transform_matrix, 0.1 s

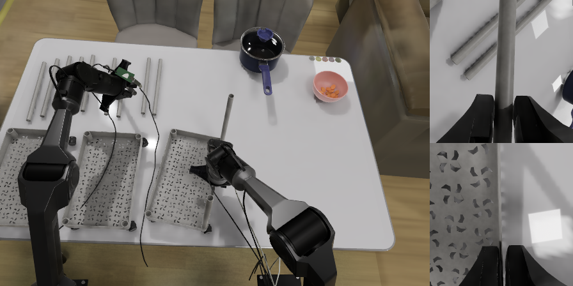R 342 -57 58, 12 -1 -99, -14 -99 0, 2. L 582 223 150, 49 -37 -79, 67 -42 62, 13. Camera -3 -2 919, 48 -4 -88, 5 -100 8
right matrix: 0.983 -0.145 0.116 0.342 -0.144 -0.989 -0.015 -0.057 0.117 -0.002 -0.993 0.058; gripper: 0.002
left matrix: 0.559 0.668 0.491 0.582 0.828 -0.417 -0.375 0.223 -0.045 0.616 -0.786 0.150; gripper: 0.013

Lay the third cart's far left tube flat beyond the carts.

right matrix: 0.985 -0.145 0.098 0.340 -0.143 -0.989 -0.027 -0.061 0.100 0.012 -0.995 0.055; gripper: 0.000
left matrix: 0.637 0.563 0.527 0.596 0.750 -0.611 -0.254 0.257 0.179 0.557 -0.811 0.131; gripper: 0.000
